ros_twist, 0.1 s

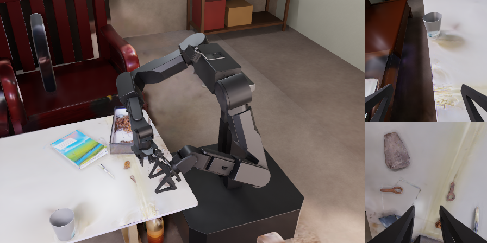R 446 61 86, -1 1 -100, 98 20 -1, 35. L 465 299 183, 85 7 -53, -1 -99 -15, 99. Base. Camera 708 1369 1214, -26 -78 -56, -95 31 0

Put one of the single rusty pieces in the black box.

right_twist: {linear: {x: 0.000, y: 0.000, z: 0.000}, angular: {x: 0.00, y: 0.00, z: 0.00}}
right_gripper: {position: 0.036}
left_twist: {linear: {x: 0.000, y: 0.000, z: 0.000}, angular: {x: 0.00, y: 0.00, z: 0.00}}
left_gripper: {position: 0.099}
cmd_vel: {linear: {x: 0.047, y: 0.017}, angular: {z: 0.00}}
